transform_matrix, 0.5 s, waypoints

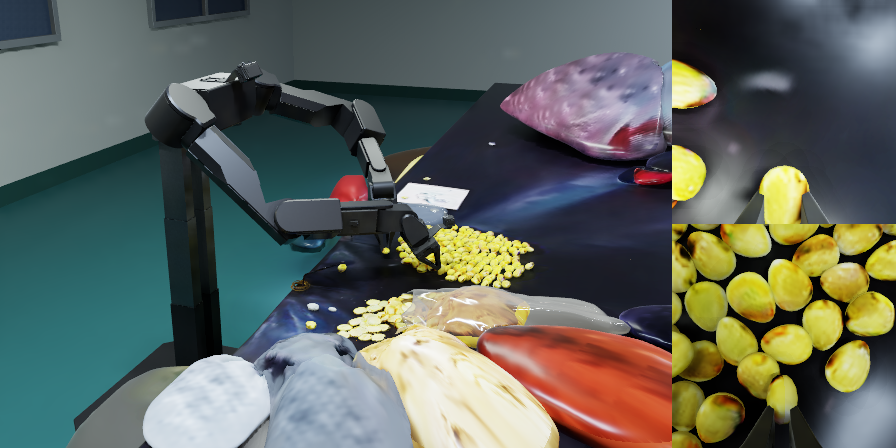R 598 72 33, 47 29 -84, 51 -86 -1, 7. L 432 152 29, 17 -29 -94, -87 -49 -1, 15. Camera 951 -1663 790, -32 88 -34, 94 35 0
right matrix: 0.719 0.514 0.467 0.598 0.426 -0.858 0.287 0.072 0.549 -0.007 -0.836 0.033; gripper: 0.007
left matrix: 0.458 -0.872 0.174 0.432 -0.823 -0.490 -0.286 0.152 0.335 -0.012 -0.942 0.029; gripper: 0.015

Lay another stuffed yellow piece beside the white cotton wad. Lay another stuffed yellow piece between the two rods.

right matrix: 0.715 0.508 0.480 0.604 0.420 -0.861 0.285 0.063 0.558 -0.002 -0.830 0.038; gripper: 0.002
left matrix: 0.471 -0.863 0.179 0.435 -0.811 -0.504 -0.296 0.158 0.346 -0.006 -0.938 0.037; gripper: 0.011
